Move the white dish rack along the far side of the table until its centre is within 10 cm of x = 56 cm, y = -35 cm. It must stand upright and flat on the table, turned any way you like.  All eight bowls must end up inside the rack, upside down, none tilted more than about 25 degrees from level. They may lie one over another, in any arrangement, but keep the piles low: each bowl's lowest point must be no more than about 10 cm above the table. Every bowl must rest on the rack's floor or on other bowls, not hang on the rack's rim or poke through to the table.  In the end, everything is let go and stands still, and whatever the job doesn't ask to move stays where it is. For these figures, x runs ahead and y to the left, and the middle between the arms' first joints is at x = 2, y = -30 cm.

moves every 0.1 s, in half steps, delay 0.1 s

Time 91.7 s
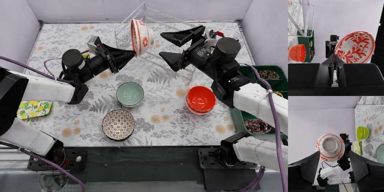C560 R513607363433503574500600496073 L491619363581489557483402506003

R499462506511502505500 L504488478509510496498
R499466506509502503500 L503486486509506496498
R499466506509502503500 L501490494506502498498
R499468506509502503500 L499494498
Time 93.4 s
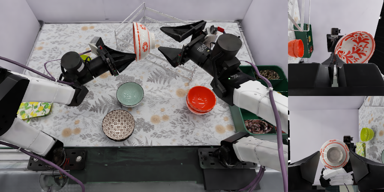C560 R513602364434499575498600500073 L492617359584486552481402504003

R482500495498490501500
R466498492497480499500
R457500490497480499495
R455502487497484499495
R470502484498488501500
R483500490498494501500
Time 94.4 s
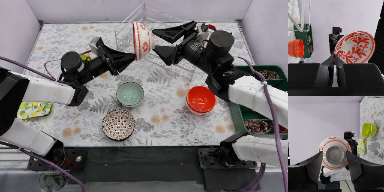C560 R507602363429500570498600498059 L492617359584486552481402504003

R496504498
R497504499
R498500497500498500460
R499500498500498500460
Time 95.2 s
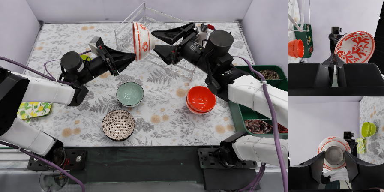C560 R506602363428500569499600498049 L492617359584486552481402504003

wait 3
L500502500500500500524
L500502500500500500524
L500502500500500500520
R503496501 L501506502
R506498501 L501508502
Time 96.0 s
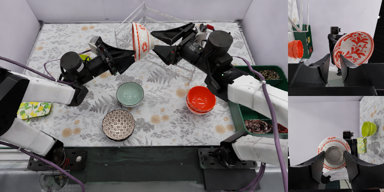C560 R506602363428500569498600498049 L492616359584485552481402502025

R504500502 L501508502
R503500501 L501508502
R517502503 L487510499498500501505
R531502503 L473512496498500501505
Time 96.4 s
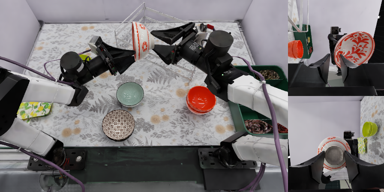C560 R506602363428499569498600498049 L492616359584484552481402502026

R553508522503500479490 L452520489497500509511
R574510542507500459490 L436522483498500516508
R578512559509498438490 L451522473500500529506
R570508564512494425490 L470532467498500540500
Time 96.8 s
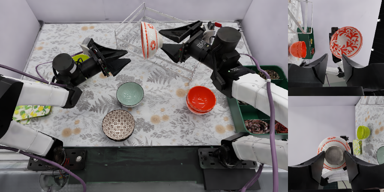C560 R514604369430505571506600498049 L484617359582487556483401501037

R560522564511490416490 L489552466492500553500
R560550561504492408490 L492572470485496561500
R568564558500494406490 L489584473481492568500
R574564556501494405490 L486582476480490574500
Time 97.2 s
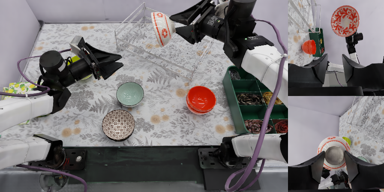C560 R524602382436523573540592507049 L480618354581501558503400497037

R581556559503496404490 L484578472484488580500
R586552560503498404490 L477580470484484588500
R589548561503498404490 L469588465485482592500
R593546560503500404490 L462590465484480595500
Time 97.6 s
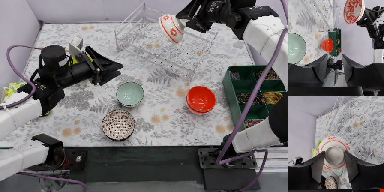C560 R533607394449543574573568510049 L479624349573528562536407500037

R598542560505500403490 L453588466485478597500
R602538562505500403490 L446582466488476597500
R600540566504500406490 L447596475484478595500
R594544572505500410490 L447614485478480592500
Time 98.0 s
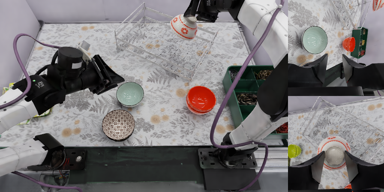C560 R543612406470556577594533512049 L477634343552556564570429506037

R571556566502500431490 L450620497471482579500
R546562558498500451490 L457616505470486563500
R526544543499498469490 L467580505476492543500
R517518537504498481490 L481542503486496526500
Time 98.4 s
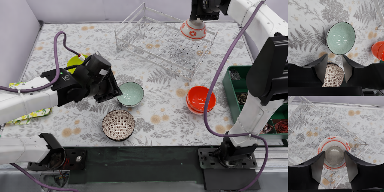C560 R552625416488564576599505512049 L472653341522580556590462519037

R514486524508498487490 L489512505493498514500
R511468517511498491490 L493500504497498509500
R508466512509498492490 L493494504497498507500
R508470509509498492490 L495494503499498506500
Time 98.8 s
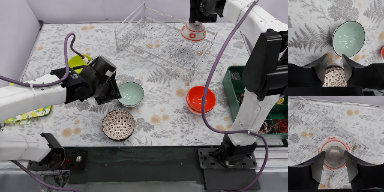C560 R552628419489564576599502512049 L471657341517583553592468520037

R509474506506498491490 L494494502499498506500
R511476505506500491490 L494494502497498507500
R509478503504500492490 L494496502499498506500
R507486500 L496498501
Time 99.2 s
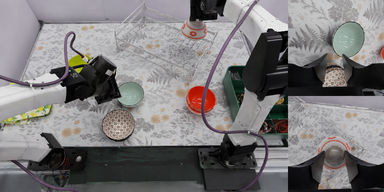C560 R553626420490562578599500513049 L471656342516583554593468521037

R505494497 L493504497
R503502493 L496504498
R500504493
R500504493
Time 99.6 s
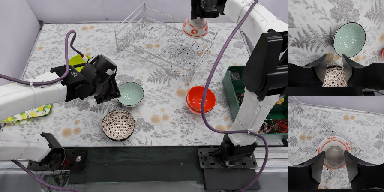C560 R553625421492561579599497513049 L470656342514583553593470521037

R500502493
R501502494
hold
hold
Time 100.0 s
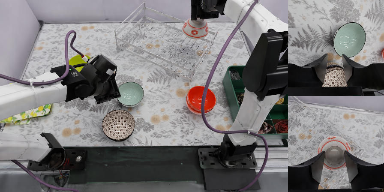C560 R554625420492562578599497513049 L470656342514583553593470521037

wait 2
R498520501 L501518512494498502500
R498540504497500499490 L500534522489496505500
R497580509 L504540524487496506500
R497614514494500499490 L510528525489496502500
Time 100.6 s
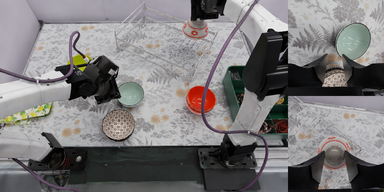C560 R554627420492563578599497513049 L468661343510586550594476524037

R498632516 L517512522494500499500
R497632517 L519506521496500498500
R497608517 L518510519496500498500
R497582517 L514512517494498499500
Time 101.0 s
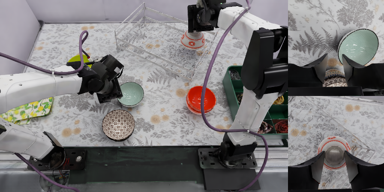C560 R554643419492566575599497513049 L469665345505589545594481527037

R497548517 L512506514495500496489
R497530514 L512498511498500494489
R497528509 L512492507500500493492
R499532506 L513492506500502493500
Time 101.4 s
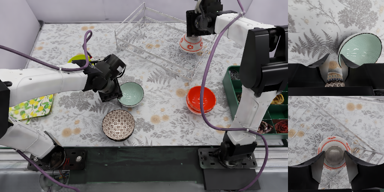C560 R554646421492564577599497513049 L469667346503590543595484528027

R500534500 L513492506500502493500
R500536500 L513492506500502493500
R499534498 L512492504501500494490
R500526500 L508496502499500496490
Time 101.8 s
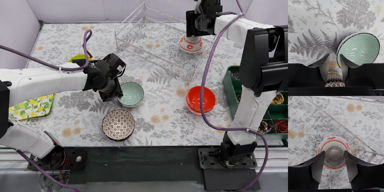C560 R554648421492563577599497512049 L469667347504590543594482528026

R499514498 L504498499501500497493
R498500501
hold
hold
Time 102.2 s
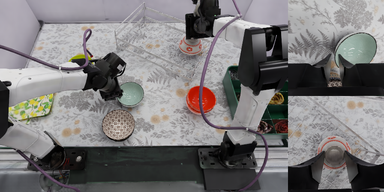C560 R554651421492564576599497512049 L470666347506590543594481527018

R499498498500500500525 L499500498500500500482
R499498498500500500525 L499500498500500500482
R499498498500500500524 L497500499500498500490
R501502494 L496502498
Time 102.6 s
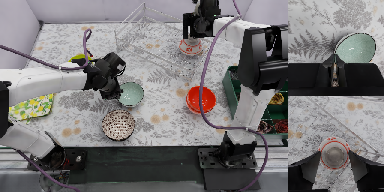C560 R553650422492563577599497512072 L471666347506590544594480527003

R502504492 L496502498
R502504492 L496502498
R502504492 L496502498
R502504492 L496502498
R500504493 L496502498
R500504493 L496502498
R501504494 L498502497
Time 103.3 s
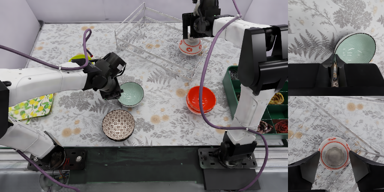C560 R553650422492563577599497512073 L471666347506590544594480527003

R501502497 L496502498
L496502498
L496502498
L496502498
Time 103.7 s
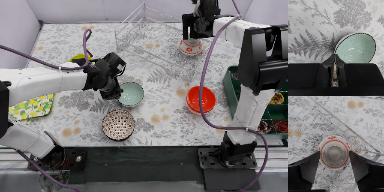C560 R553651421492564576599497512073 L471666347506590544594480528003

L496502498
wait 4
R501472497 L497482499505502497497
R500448493 L497462499512502492497
R505400475 L498416501524502482497
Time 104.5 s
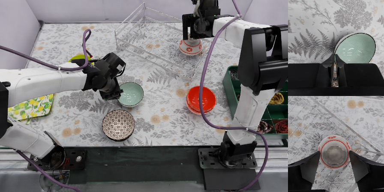C560 R554651421493565575599497512073 L470666347506590544594480528003

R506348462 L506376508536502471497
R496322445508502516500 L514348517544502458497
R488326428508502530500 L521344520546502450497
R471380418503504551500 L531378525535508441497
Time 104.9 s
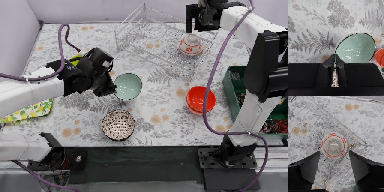C560 R554634415492564576599498512073 L469649346518580558589462524001

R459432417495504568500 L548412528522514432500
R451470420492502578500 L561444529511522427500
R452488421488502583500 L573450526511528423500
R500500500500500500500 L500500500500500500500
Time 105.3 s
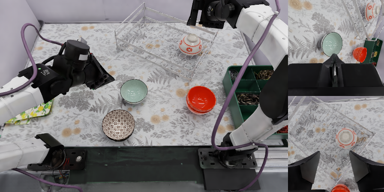C560 R549621402477559577597524510073 L471638351538564566575436519000

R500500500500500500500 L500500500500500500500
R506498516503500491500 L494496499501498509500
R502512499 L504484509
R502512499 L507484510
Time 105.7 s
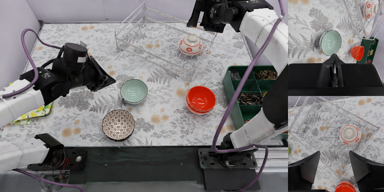C560 R549620400475558577595529508073 L471640350540565565573434521000

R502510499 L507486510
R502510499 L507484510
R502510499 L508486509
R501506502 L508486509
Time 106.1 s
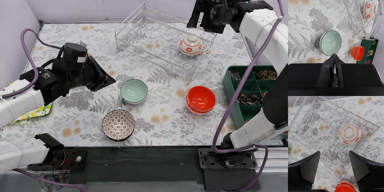C560 R549621400476559577595529508073 L471640350540565565572434521000

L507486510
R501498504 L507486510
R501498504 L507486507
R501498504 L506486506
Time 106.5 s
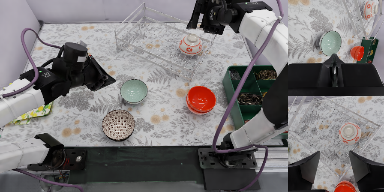C560 R549622400476560576595529508073 L471640350540565565573434520000

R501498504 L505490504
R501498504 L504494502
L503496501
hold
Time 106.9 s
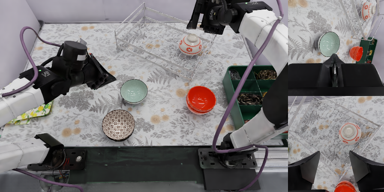C560 R549622400476560577595529508073 L471638351540563566572434519000

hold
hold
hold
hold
